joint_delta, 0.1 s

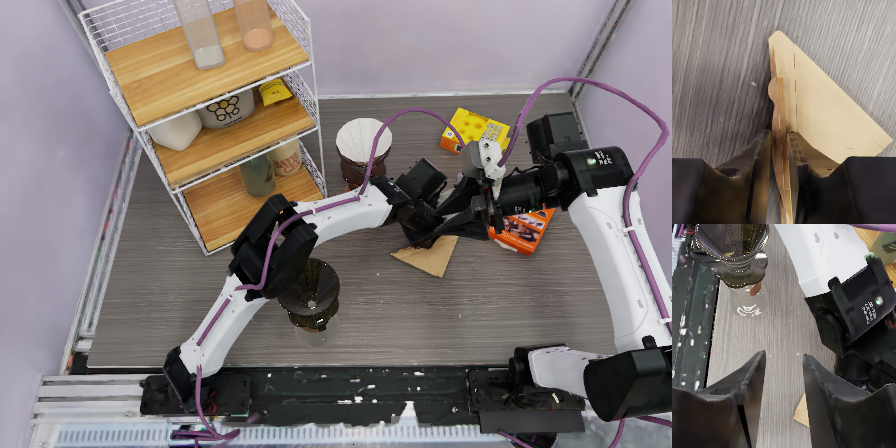R joints 6 70 77 -75 -68 -70, 201 -133 301, 2 94 -34, 100 -1 5, 30. L joints -52 137 108 -28 14 16, 315 -160 20, 12 -57 -81, -96 -28 5, 12. Camera -179 6 958, 50 3 -87, -1 -100 -4

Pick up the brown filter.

R500500500500500500501 L500499523473497500495
